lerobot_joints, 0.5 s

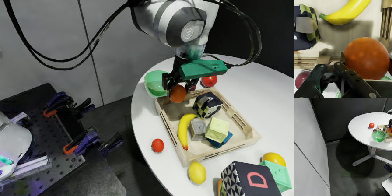R joints -37 29 17 -122 -17 148 -69, 538 -184 107, -1 -1 -100, -89 46 1, 67. Camera 152 -399 500, 50 49 -71, 73 -68 5
{"j1.pos": -37.0, "j2.pos": 28.9, "j3.pos": 17.4, "j4.pos": -121.8, "j5.pos": -17.1, "j6.pos": 147.9, "j7.pos": -69.3, "grip.pos": 76}

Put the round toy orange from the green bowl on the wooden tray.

{"j1.pos": -37.5, "j2.pos": 29.9, "j3.pos": 17.6, "j4.pos": -121.0, "j5.pos": -17.0, "j6.pos": 148.5, "j7.pos": -70.4, "grip.pos": 30}
